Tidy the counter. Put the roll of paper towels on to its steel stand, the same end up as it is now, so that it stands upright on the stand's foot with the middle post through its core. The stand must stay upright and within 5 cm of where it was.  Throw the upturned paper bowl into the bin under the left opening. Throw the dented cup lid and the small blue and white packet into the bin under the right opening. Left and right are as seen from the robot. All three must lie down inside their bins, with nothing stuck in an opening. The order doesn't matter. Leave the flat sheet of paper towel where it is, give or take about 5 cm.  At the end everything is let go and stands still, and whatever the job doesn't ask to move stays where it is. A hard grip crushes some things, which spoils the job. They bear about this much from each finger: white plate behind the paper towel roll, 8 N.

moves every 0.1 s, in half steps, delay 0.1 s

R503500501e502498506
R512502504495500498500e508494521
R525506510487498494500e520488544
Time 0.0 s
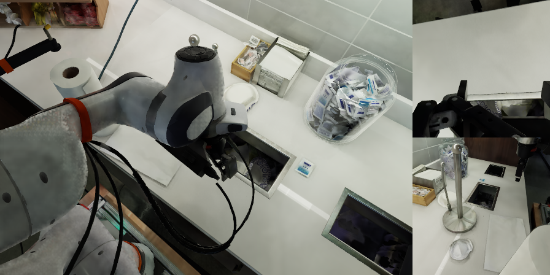C563 R503671313509597477431523568087e423568242

R542510521479498490500e536482574
R562516535472496489500e557478605
R574526552468494488500e585476629
R584542572467492491500e614482644
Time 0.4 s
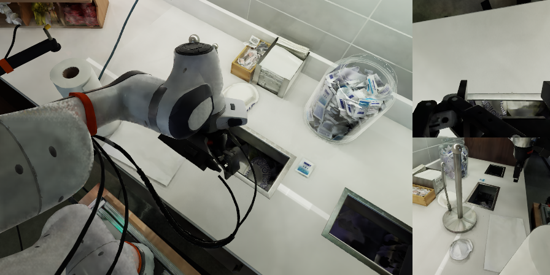C563 R506672314514594470430531564087e425567248

R582558591468490495500e641492649
R578574610475488501500e665506644
R570588628483486506500e686522630
R563594643493488509500e698540611
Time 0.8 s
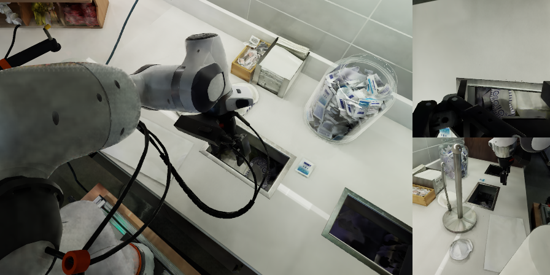C563 R514679323520589458428542555087e437565265

R556592654502490512500e703558590
R550582667514492514500e708574563
R552562677526498518500e714588533
R557538675535506521500e708598505
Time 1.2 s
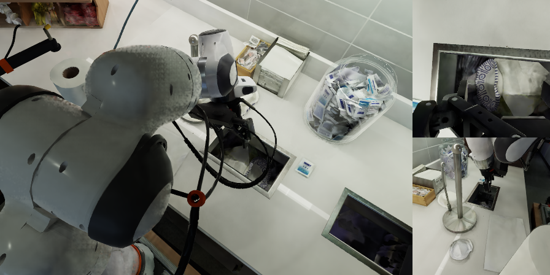C563 R521694345519589459421538548087e465572279

R566514663542512521500e694606484
R574492645544518520500e672608469
R580472626545522520500e648604457
R582458602542524517500e623598453
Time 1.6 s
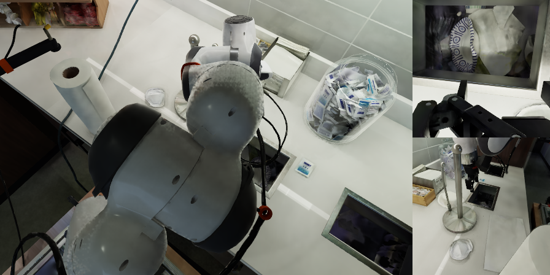C563 R528697365511596475419523555087e488582278

R580452579537524514500e600586453
R567456556529522511500e575572460
R548466538522518507500e552554473
R526478525512512504500e532536484
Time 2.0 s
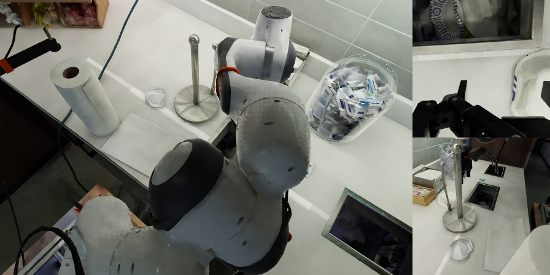C563 R540691378502600495425505566087e502593271

R512486515504506501500
R503490509
R502490506
R504490505
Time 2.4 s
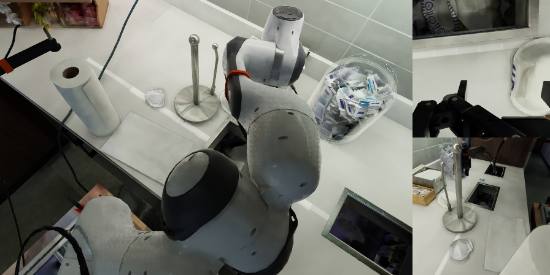C563 R543690380499600500427499568087e506597269

R505492502
R503494503
R503496503
hold
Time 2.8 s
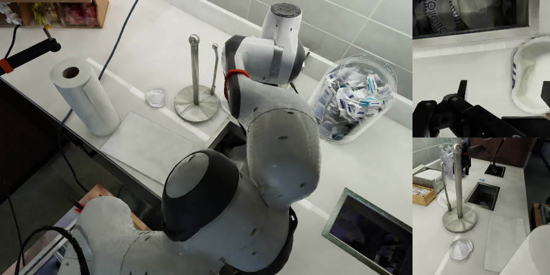C563 R543688380500600500428501569087e506597269

hold
hold
hold
hold
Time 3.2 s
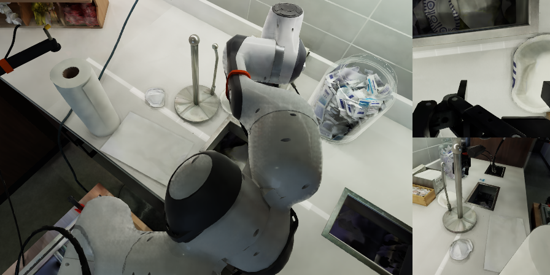C563 R544689380500600500428500569087e507598269

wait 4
R491516522500506500500
R480532545500512500500
R480536550500512500500
R477546566500514500500
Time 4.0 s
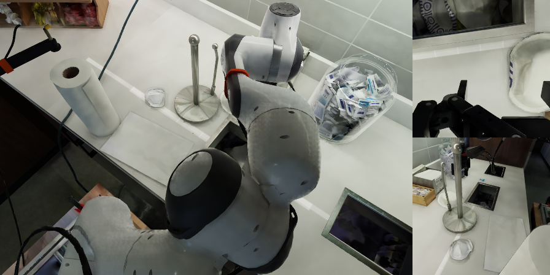C563 R542690383500600499430500571087e507599272

R477550572502516499500
R482552573503518501500
R489540557503514501500
R493536551504510501500
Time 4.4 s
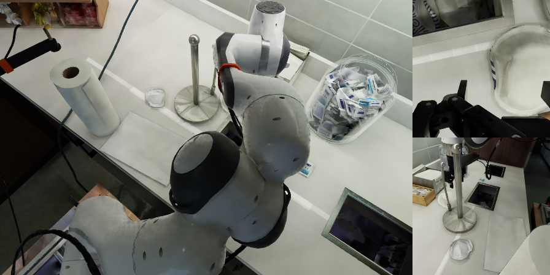C563 R537697392500600498436502576087e507603280

R497530544504508501500
R497526539504508501500
R497522537504506499500
R500516530504504499500
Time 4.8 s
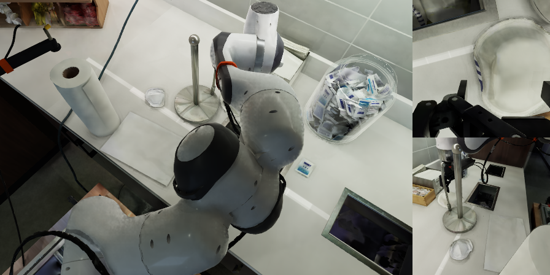C563 R535701396499600498438501579087e507607285

R501514527
R502512523
R502512523
R499514522
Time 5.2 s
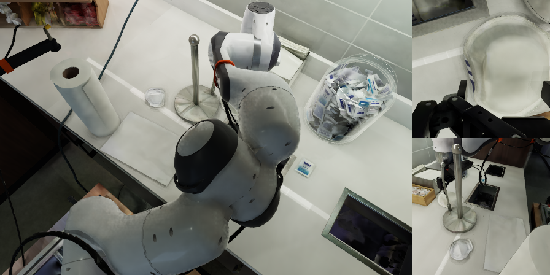C563 R533703400499600498439501580087e507609288

R500514523
R500514523
R503510520
R505506515
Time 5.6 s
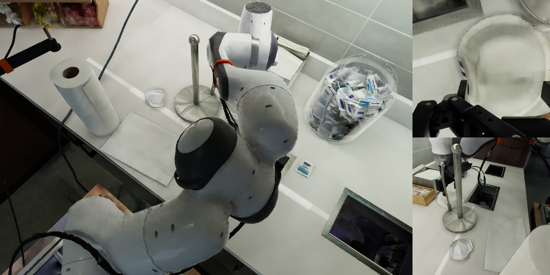C563 R532705402499600498439502580087e507610290

R507502512
R508502510
R508502510
R507502508
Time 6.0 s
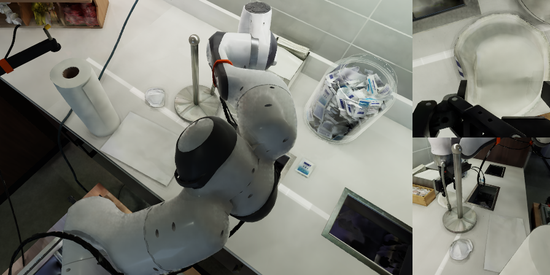C563 R532705402499600498440501580087e507610290

R507502508
R504502505
hold
hold
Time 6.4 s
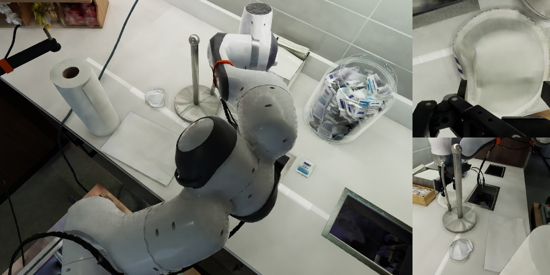C563 R533705403500600499440500580087e507611291

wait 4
R497504503
R496510506
R493514509
R493516509500498500500
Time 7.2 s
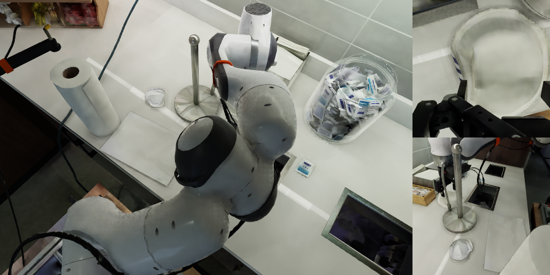C563 R533706404500600499440500580087e507611291

R495518508
R496520506
R498522505
R499516503
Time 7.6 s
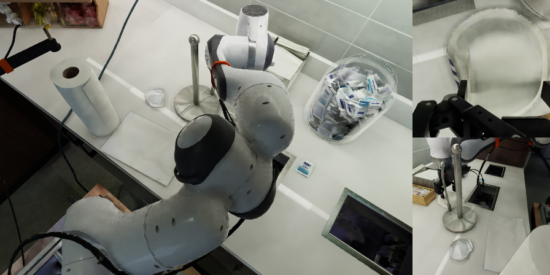C563 R532708404501600499439501579087e507611292

R499512503
R499506503
R499504503
hold
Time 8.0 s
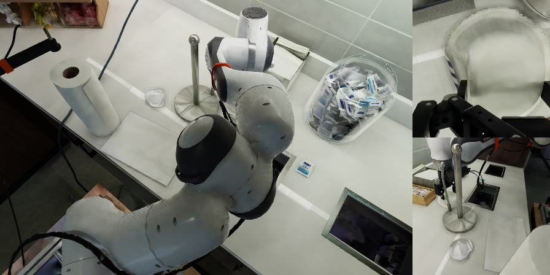C563 R532710404500600499439501579087e507612292

hold
hold
hold
hold
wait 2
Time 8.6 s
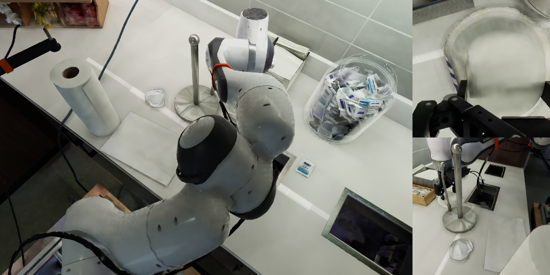C563 R532710405500600500439500579087e507613292

hold
R498496501
R500496500
hold
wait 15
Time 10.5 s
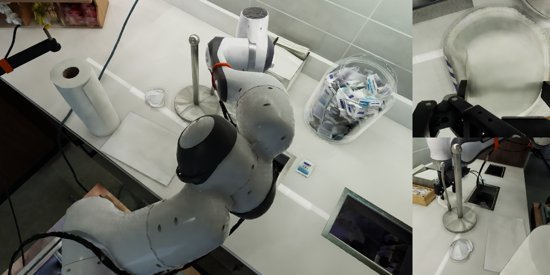C563 R532710405500600499439500579087e507613292

hold
hold
hold
hold
hold
hold
R499502498
R497502499
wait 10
R500502500500500500495
R500500500500500500495
R500500500500500500495
hold
hold
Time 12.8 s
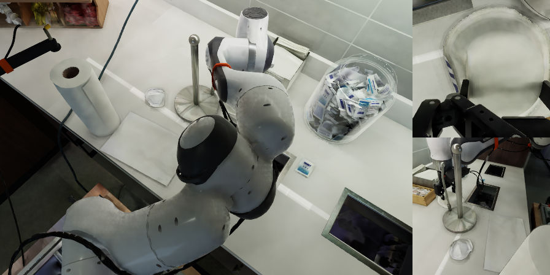C563 R531710405500600500439500579083e507613292

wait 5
R502478499
R502456499
R502458499
R503464497
R504476494
R504482494
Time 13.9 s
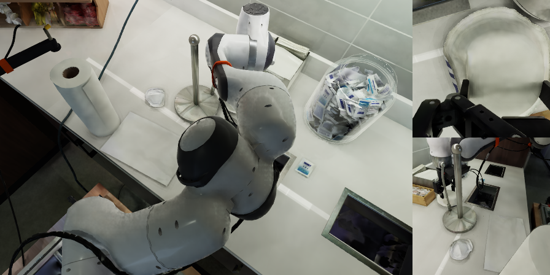C563 R531707405499600501439499579083e507612292

R504484494
R504484494
R504486494
R503488497
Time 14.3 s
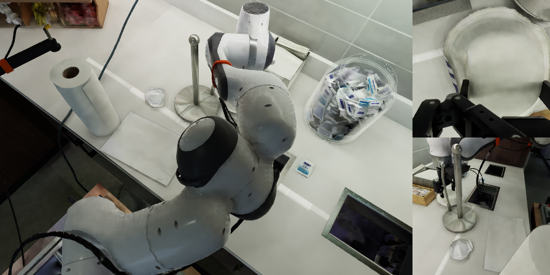C563 R531706405500600500439500579083e507612291

R501492497
hold
hold
R500504500
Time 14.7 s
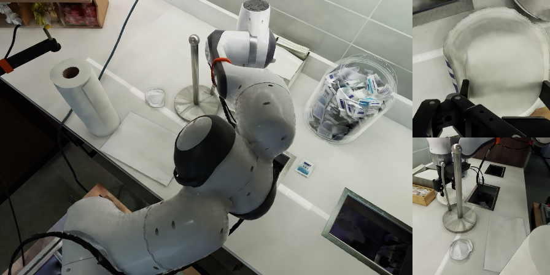C563 R532704404500600500439500579083e507610291

R499504503
R499504504
R498502505
R498500505
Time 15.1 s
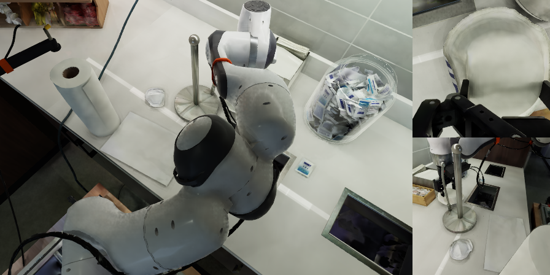C563 R532704404500600499439501579083e507610291

R498500505
hold
hold
hold
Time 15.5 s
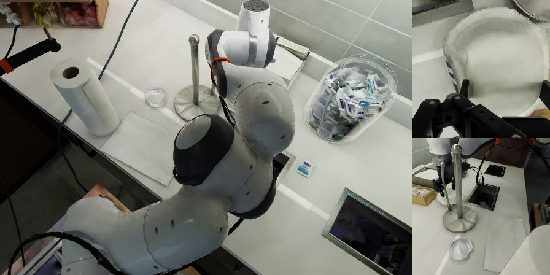C563 R531704405500600499439501579083e506610291

hold
R507492485500484500500
R514484467500468500500
R520478439500448500500
R520472414502436499500
R512478391500428500500
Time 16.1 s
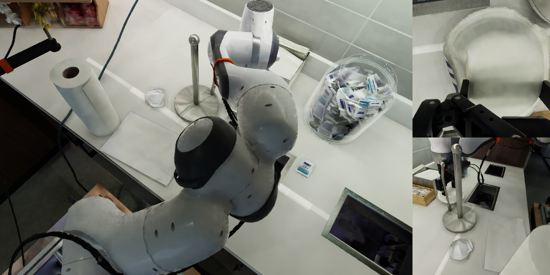C563 R534703402499600499426500568083e507609289

R503484380501424497500
R496494378501422497500
R491500382502420495500
R490502384504420492500
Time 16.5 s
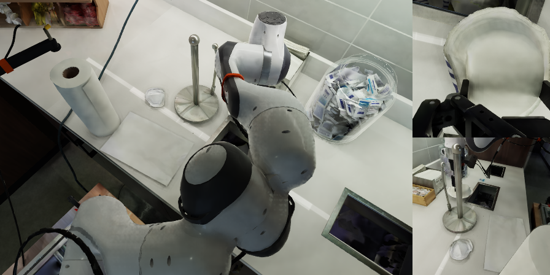C563 R536700387496600499407496536083e510605274

R491504386505420490500
R493504388505418490500
R494506389507418489500
R496508395507418489500
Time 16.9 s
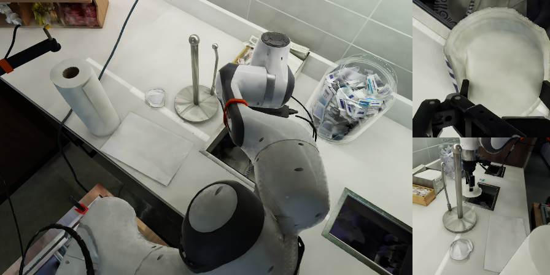C563 R535702370495600498400495496083e511603259

R495512400507420489500
R495518406507420491500
R494524413510420492500
R496524436511432494500
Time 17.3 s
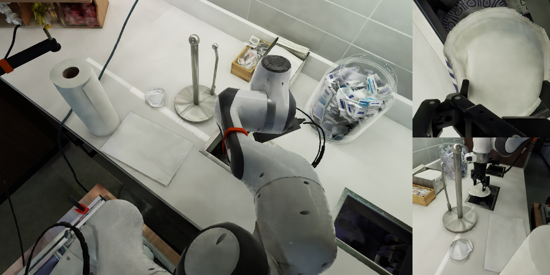C563 R536705353497600495410495457083e509602245

R494522455513444495500
R494510483513464495500
R493498505512480493500
R495490515510490492500
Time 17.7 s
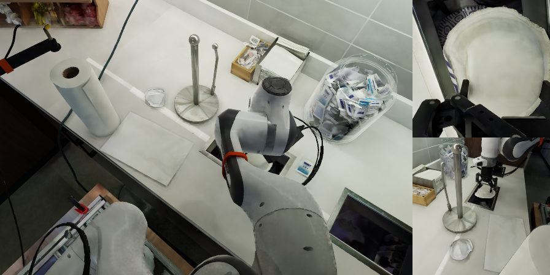C563 R536710344497600495423494437083e508603236

R496486518510492492500
R500486517510494492504
R501486515508494493500
R500490511508496493500
